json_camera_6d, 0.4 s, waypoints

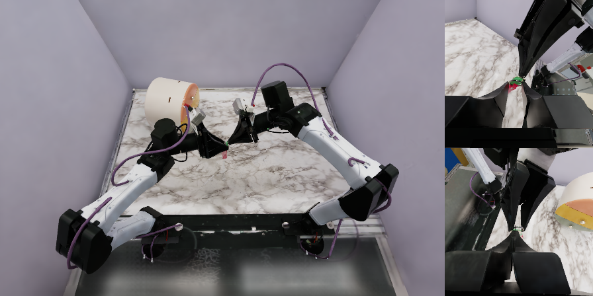R 29 -27 651, -93 34 17, -22 -85 48, 2. L -1 -15 672, 95 -23 21, 30 50 -81, 30. Camera 852, 0 -49 -87
{"right": {"position": [0.029, -0.027, 0.651], "rotation": [-0.307, -0.402, -0.863, -0.221, -0.852, 0.475], "gripper": 0.002}, "left": {"position": [-0.001, -0.015, 0.672], "rotation": [-0.080, -0.832, -0.549, 0.305, 0.504, -0.808], "gripper": 0.030}}

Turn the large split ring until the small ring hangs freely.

{"right": {"position": [0.029, -0.023, 0.653], "rotation": [-0.316, -0.419, -0.851, -0.236, -0.834, 0.498], "gripper": 0.000}, "left": {"position": [-0.003, -0.010, 0.665], "rotation": [0.173, -0.799, -0.576, 0.360, 0.595, -0.718], "gripper": 0.015}}
